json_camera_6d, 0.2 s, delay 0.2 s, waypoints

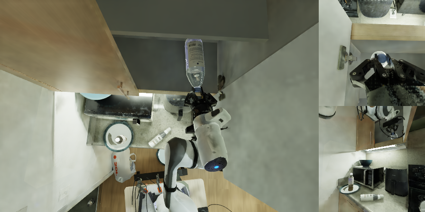R 169 -71 713, -1 -74 67, -100 0 -1, 33. Camera 1406, 1 -19 -98
{"arm": {"position": [0.169, -0.071, 0.713], "rotation": [-0.010, 0.670, 0.742, -1.000, -0.001, -0.012], "gripper": 0.033}}

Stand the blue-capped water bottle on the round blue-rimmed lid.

{"arm": {"position": [0.138, -0.019, 0.689], "rotation": [-0.002, 0.668, 0.745, -1.000, 0.008, -0.010], "gripper": 0.000}}
